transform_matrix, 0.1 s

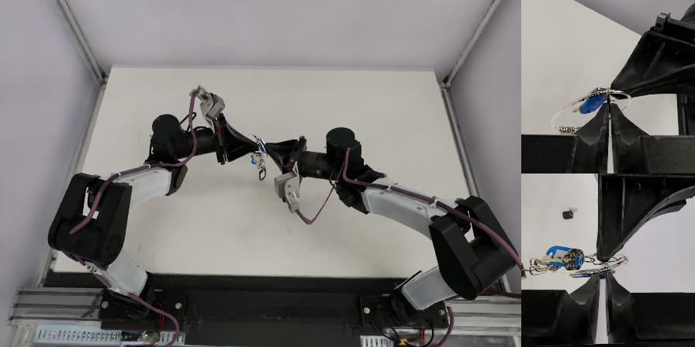R 322 15 210, 25 95 -20, 34 11 93, 2. L 334 53 212, 27 -96 -2, -89 -26 37, 2. Camera -171 21 956, 50 1 -87, 2 -100 0
right matrix: -0.908 0.340 0.247 0.322 0.297 0.105 0.949 0.015 0.296 0.935 -0.196 0.210; gripper: 0.002
left matrix: 0.360 -0.893 0.270 0.334 0.082 -0.258 -0.963 0.053 0.929 0.369 -0.020 0.212; gripper: 0.002

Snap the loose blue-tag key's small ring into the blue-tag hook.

right matrix: -0.906 0.333 0.260 0.318 0.311 0.107 0.944 0.023 0.287 0.937 -0.201 0.210; gripper: 0.000
left matrix: 0.356 -0.897 0.263 0.333 0.078 -0.252 -0.965 0.054 0.931 0.363 -0.020 0.212; gripper: 0.000
